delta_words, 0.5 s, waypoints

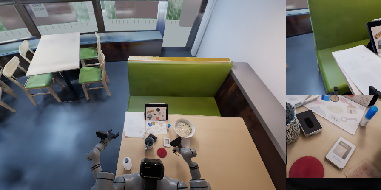R 324 1212 396, -4 92 39, 88 -16 45, 0. L -232 1151 517, 27 58 77, 94 2 -35, 66. Camera 1288, 2 76 65, 100 -2 0

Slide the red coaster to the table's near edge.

R left 42 down 25 away 12 tipnear 13 ccw 6 tipright 9
